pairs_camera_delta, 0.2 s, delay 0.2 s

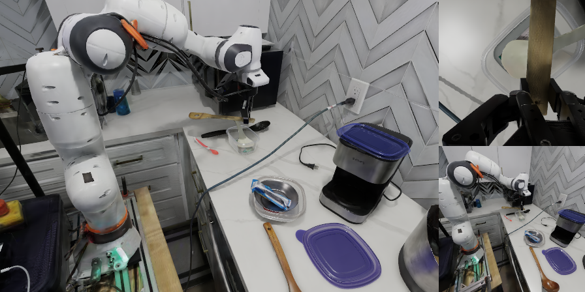R 114 -111 922, 5 80 60, 30 -59 75, 25. Camera 582, -2 -82 -57

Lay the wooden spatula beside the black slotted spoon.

position x=+4 y=-40 z=+70 rotation rx=-1.2 ry=-3.2 rz=-1.0 grip=-25
